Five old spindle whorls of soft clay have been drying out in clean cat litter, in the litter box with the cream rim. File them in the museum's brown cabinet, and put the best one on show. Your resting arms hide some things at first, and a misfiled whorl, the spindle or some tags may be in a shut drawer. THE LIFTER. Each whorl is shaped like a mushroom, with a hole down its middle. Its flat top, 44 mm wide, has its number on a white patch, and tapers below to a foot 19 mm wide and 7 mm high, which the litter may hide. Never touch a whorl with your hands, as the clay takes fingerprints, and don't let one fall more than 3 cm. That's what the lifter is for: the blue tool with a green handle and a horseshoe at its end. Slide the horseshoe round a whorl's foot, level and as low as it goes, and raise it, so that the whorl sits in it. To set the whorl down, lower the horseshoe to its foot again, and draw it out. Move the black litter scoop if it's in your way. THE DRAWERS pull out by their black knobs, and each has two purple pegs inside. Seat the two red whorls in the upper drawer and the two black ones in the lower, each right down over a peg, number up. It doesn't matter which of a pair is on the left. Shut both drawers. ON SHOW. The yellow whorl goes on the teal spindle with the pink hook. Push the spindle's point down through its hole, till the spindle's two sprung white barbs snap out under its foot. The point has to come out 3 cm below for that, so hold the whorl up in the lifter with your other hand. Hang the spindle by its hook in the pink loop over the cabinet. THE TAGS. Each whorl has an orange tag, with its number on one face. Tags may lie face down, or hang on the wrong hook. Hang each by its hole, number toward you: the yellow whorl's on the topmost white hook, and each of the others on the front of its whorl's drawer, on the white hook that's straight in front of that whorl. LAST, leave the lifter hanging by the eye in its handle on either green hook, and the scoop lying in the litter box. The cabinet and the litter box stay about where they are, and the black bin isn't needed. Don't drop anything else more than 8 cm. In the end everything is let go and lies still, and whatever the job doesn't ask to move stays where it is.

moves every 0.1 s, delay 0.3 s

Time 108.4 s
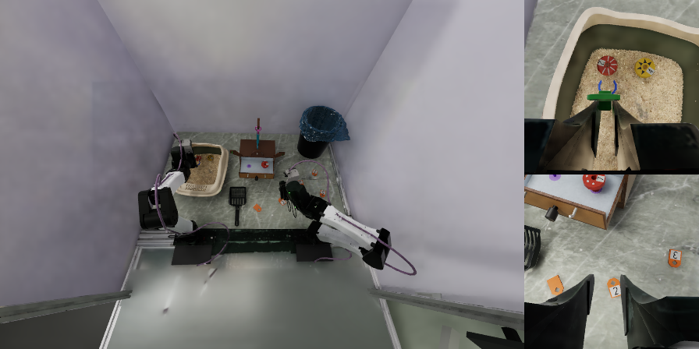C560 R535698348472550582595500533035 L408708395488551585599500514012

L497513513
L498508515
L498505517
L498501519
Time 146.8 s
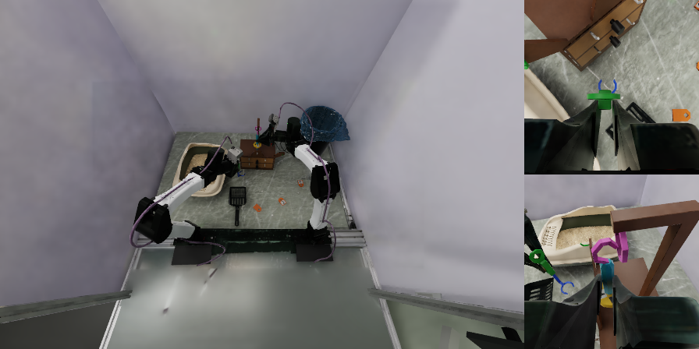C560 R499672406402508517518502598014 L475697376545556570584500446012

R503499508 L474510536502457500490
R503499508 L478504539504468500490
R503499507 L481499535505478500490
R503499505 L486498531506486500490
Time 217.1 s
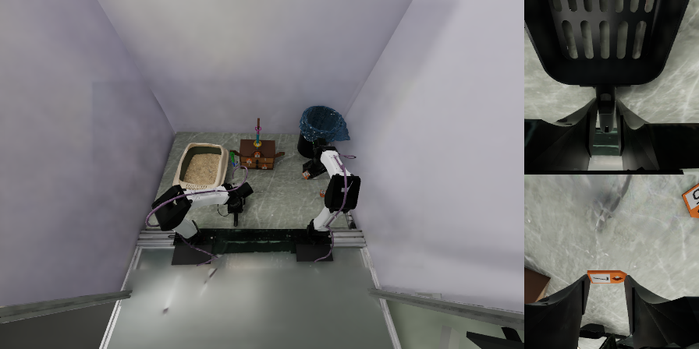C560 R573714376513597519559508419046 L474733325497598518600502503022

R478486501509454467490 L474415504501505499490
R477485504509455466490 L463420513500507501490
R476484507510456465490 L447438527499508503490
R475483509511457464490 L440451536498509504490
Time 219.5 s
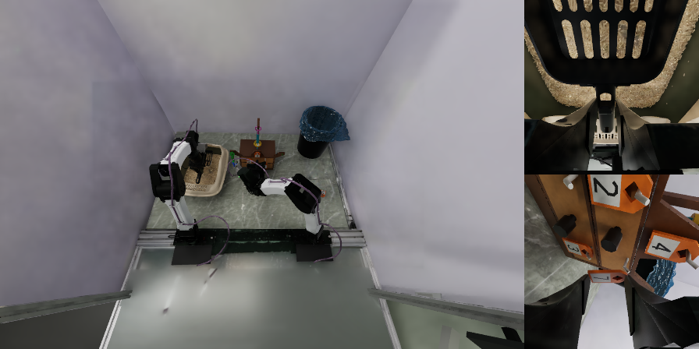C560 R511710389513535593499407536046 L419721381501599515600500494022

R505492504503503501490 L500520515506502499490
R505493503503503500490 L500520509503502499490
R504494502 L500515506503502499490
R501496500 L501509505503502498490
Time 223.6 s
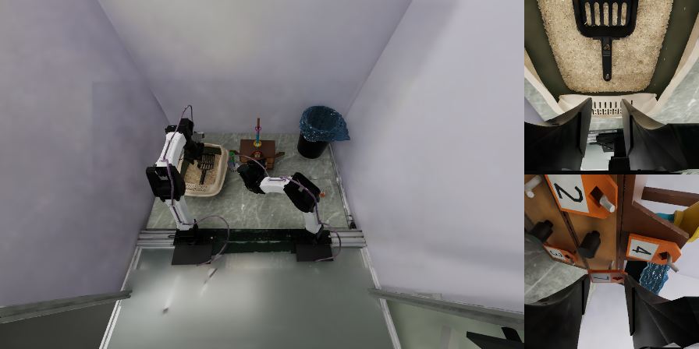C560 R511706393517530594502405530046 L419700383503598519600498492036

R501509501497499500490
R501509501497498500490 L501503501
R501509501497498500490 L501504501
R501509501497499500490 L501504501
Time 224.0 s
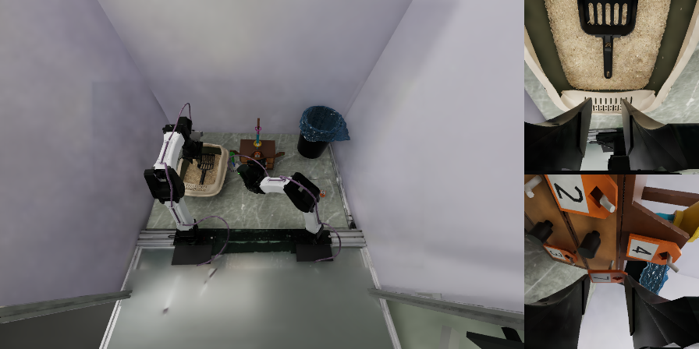C560 R511706393518530594502405530046 L418697383502598521600499493036

R501509501497498500490 L501503501
R501509501497498500490 L501503501
R501509501497498500490 L501503501
R501509501497498500490 L500503501
R501509501497498500490 L500503501
R501509501497498500490 L500503501
R500507497497498500490 L500503501
R499506493497497499490 L500503501
R500506493497497499490 L500503501
R500506494497497499490 L500503501
R500506494497497499490 L500503501
R500506494497497499490 L500503501
R500506494497497499490 L500503500
R500506494497497500490 L500502500
R499505494498498500490
R499499496
R498496497
R499496497
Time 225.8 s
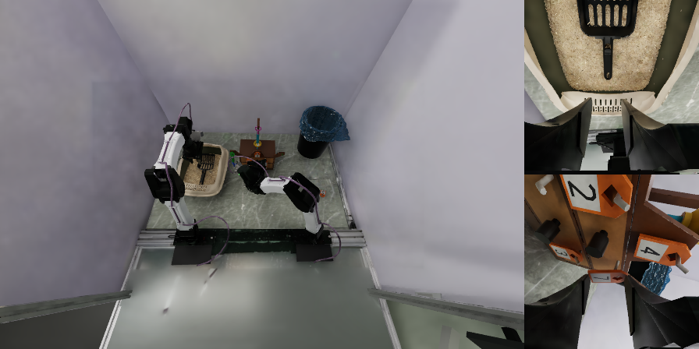C560 R512709392516532593500405532046 L419697383502598521600499493036

R499496497
R499496498
R499495499
R500495500
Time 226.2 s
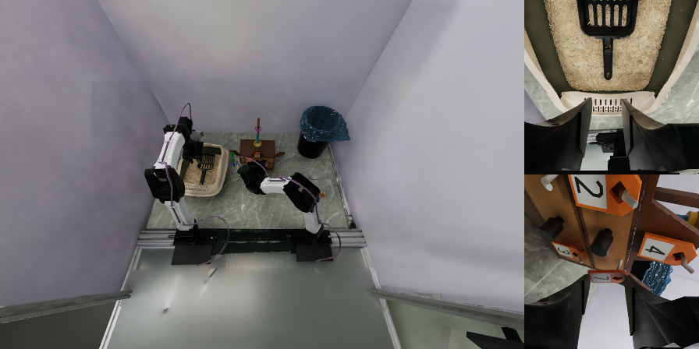C560 R512709391516532593499406533046 L419698383502598521600499493036

R500494500
R499495500
R500496500
R500497500
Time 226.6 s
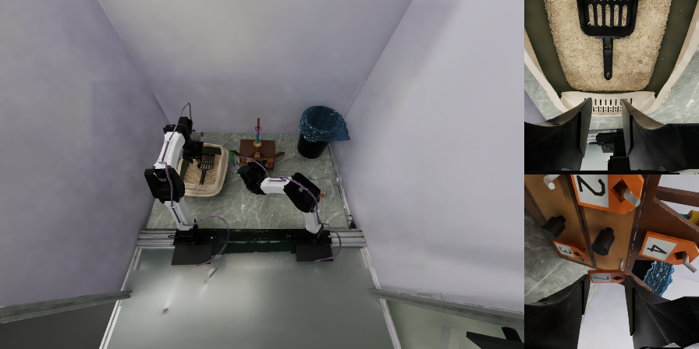C560 R512709391516533593500406533046 L419698383502598521600499493036

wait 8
R501499503
R502500505
R502501507
R501502507
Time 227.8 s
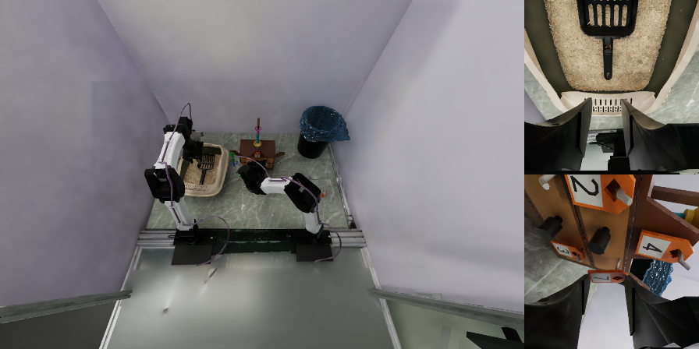C560 R512708391516532593501405532046 L419698383502598521600499493036

R501503506
R501504506
R501504505
R501505505
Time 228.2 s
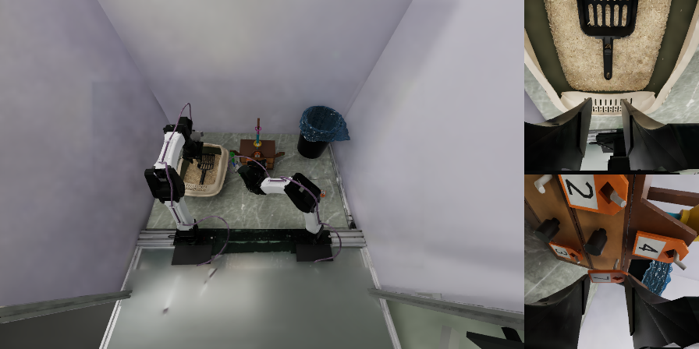C560 R511707392515531594502405531046 L419698383502598521600499493036

R502505505
R502505505
R502505505
R501505504
R499505503
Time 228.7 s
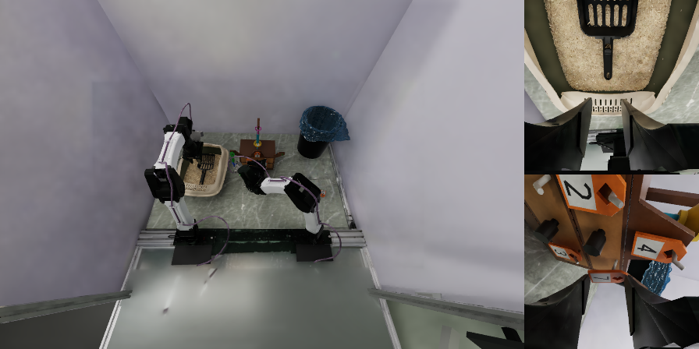C560 R511707392515531594502405531046 L419698383502598521600499493036

R497505502
R497505501
R497503501
R497501501
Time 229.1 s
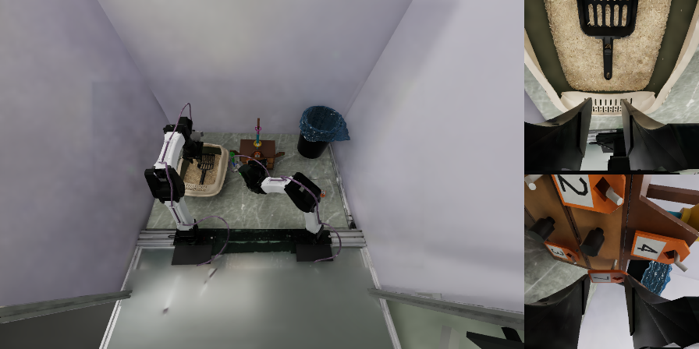C560 R512708393517531594501405531046 L419698383502598521600499493036

R498500501
hold
hold
hold
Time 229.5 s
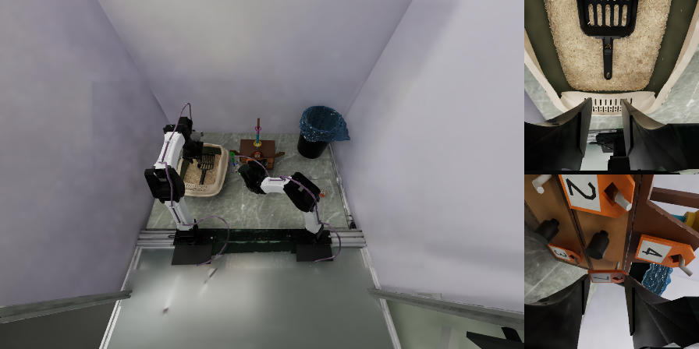C560 R512708393516531594501405532046 L419698383502598521600499493036

hold
R500502502
R500504504
R500505505
R500505506
R500502504
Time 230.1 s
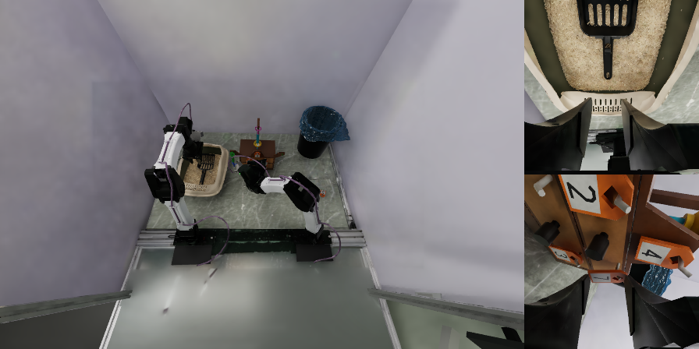C560 R512709393516532594501405532046 L419698383502598521600499493036

R499500503
R499499502
hold
R499499501500499500514
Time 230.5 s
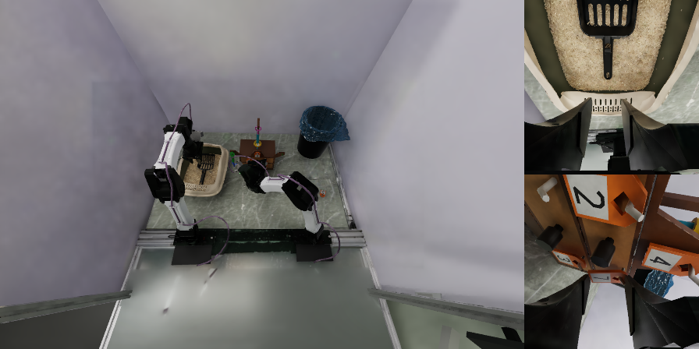C560 R512710394516532593501405532046 L419698383502598521600499493036

R500499500500499500512
R500499500500500500510
R500499500
hold
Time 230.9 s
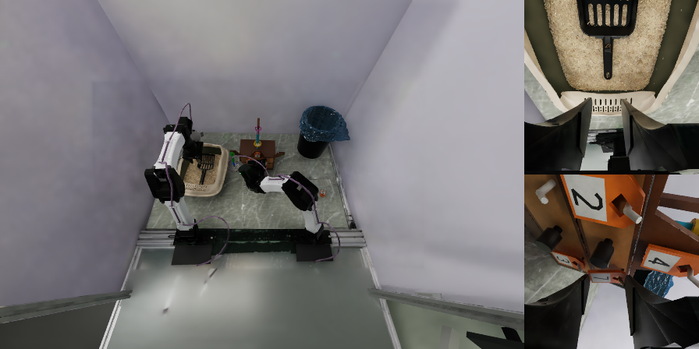C560 R512710395516532594501405532057 L419698383502598521600499493036

hold
R500498496
R499496492499500499500
R499491487
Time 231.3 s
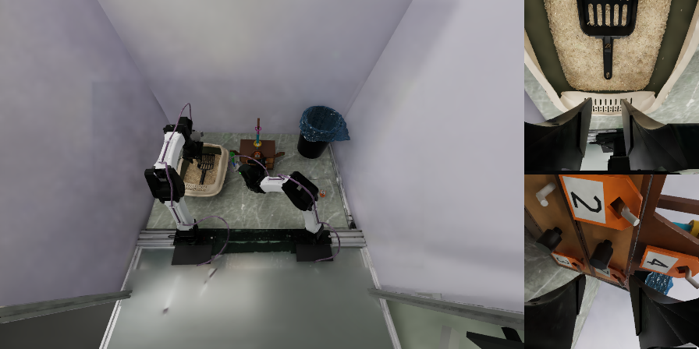C560 R511710395515532594501405532058 L419698383502598521600499493036

R499487482
R504484472498500498500
R507481462498501497500
R527486460492504494500
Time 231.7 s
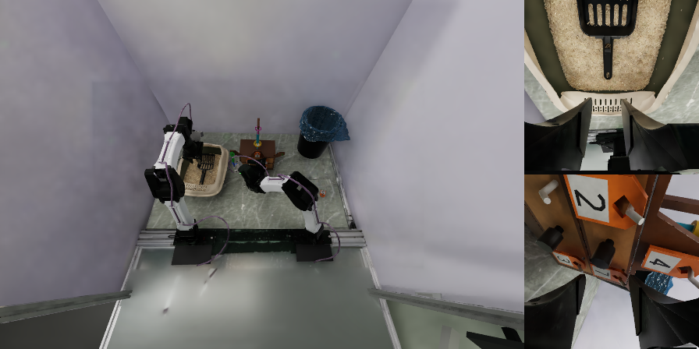C560 R512711394516533593499406534058 L419698383502598521600499493036

R548497462486507490500
R569511466478509488504
R582521468472510488500
R586527468467509491506
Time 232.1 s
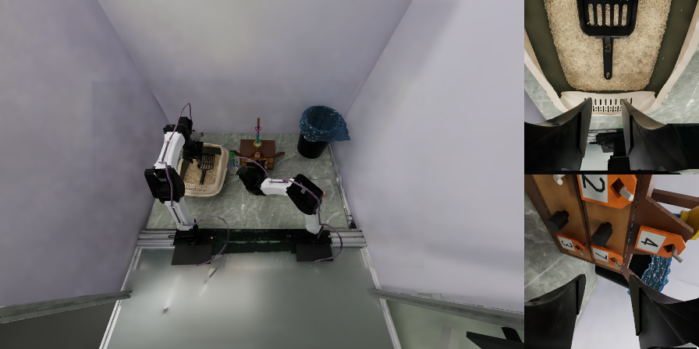C560 R513706386515537592497408538058 L419698383502598521600499493036

R585529466464509494500
R582530463463508499500
R580531461461508502500
R579532459461507505506
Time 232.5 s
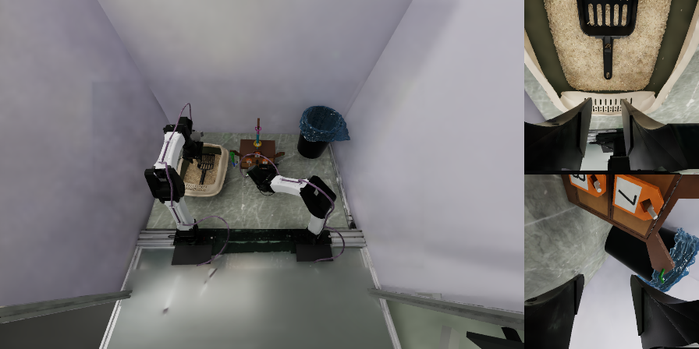C560 R536710381528557578494420560064 L419698383502598521600499493036

R577531459460506508506
R574531457461504512507
R571530457462504515500
R569528456466505519500
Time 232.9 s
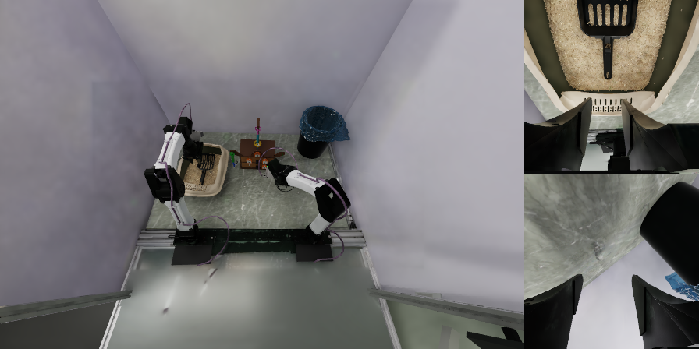C560 R561717375533579552508443582069 L419698383502598521600499493036

R566527456468506522500
R555523459473505523500
R544520465477504524500
R524517474483500521500
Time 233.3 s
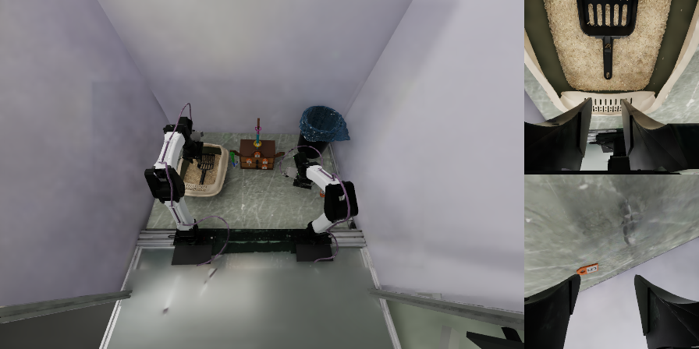C560 R588724368524594522529471591072 L419698383502598521600499493036

R512514478486498518500
R498509482490496513500
R491504485492495510500
R489502486493496507500
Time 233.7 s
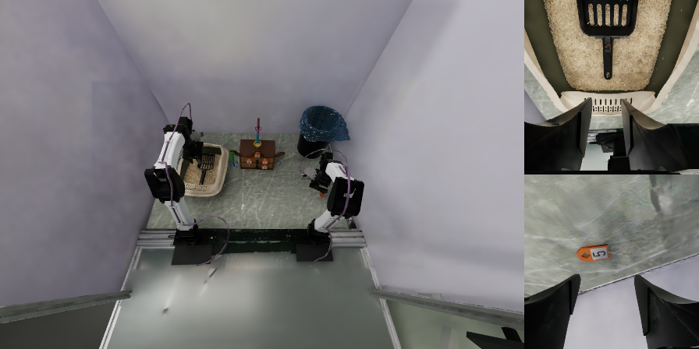C560 R605728362509599507542489590072 L419698383502598521600499493036

R489502487494497506500
R491502487494498505500
R491502487494498504500
R493502488495499503500
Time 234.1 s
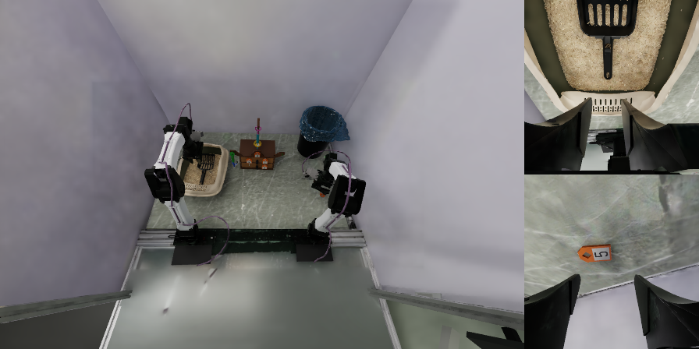C560 R604729361504600505539494592072 L419698383502598521600499493036

R495501491496499502500
R496501494
R498501497
hold
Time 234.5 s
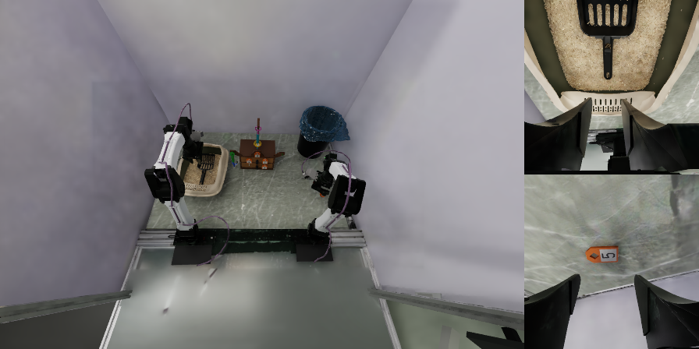C560 R603729359501600502538498592072 L419698383502598521600499493036

hold
hold
R499509499
R499517498500498500500
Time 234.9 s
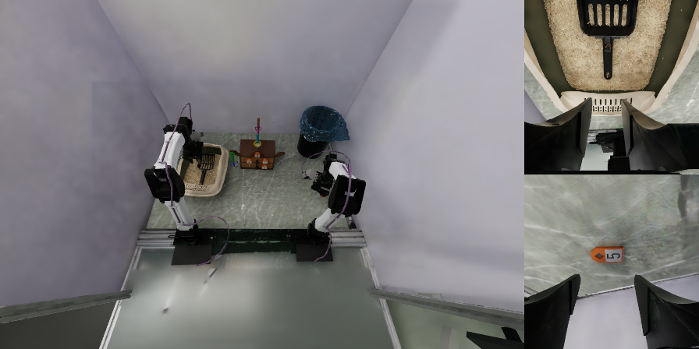C560 R602729358501600500538499592072 L419698383502598521600499493036

R499522498
R500524498
R500521502
R501518504
R501516504
R501515503
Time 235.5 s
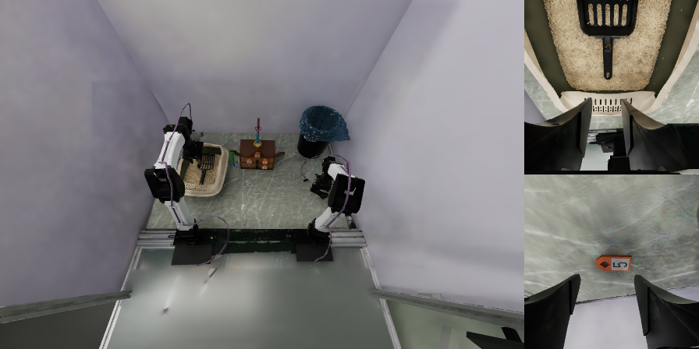C560 R602735356500600498537502593072 L419698383502598521600499493036

R500511503
R500508502
R500505501
R500505500
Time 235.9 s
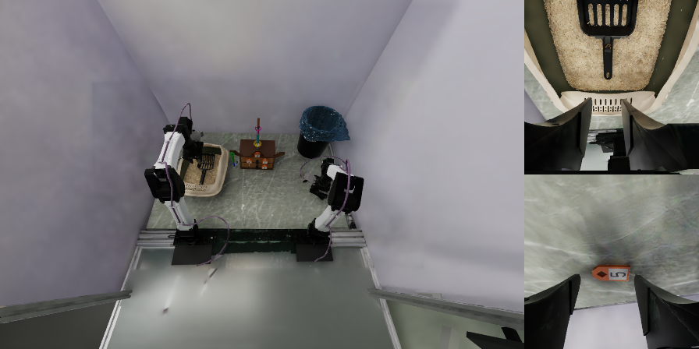C560 R602738357500600499537501593072 L419698383502598521600499493036

R499505500
R499505499
R499504500
R500503500
